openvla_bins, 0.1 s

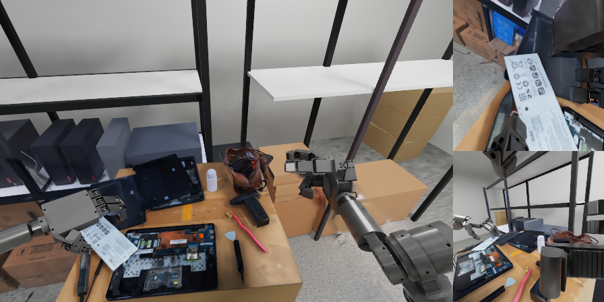R 177 50 588, -96 -18 23, -22 -10 -97, 124, tips -61 -28 152, -102 -168 146, -78 -190 142, -6 -90 64. L -389 241 656, -14 79 60, 35 -53 78, 88, tips -59 65 140, -77 162 130, -58 192 129, -11 105 33. Base. Camera 646, 0 -81 -58

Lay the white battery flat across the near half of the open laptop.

128 128 128 128 128 128 255 128 128 128 128 128 128 128 128 128 128 128 128 128 128 128 128 128 128 181 128 128 128 128 128 128 128 128 128 128 128 128 128 128 128
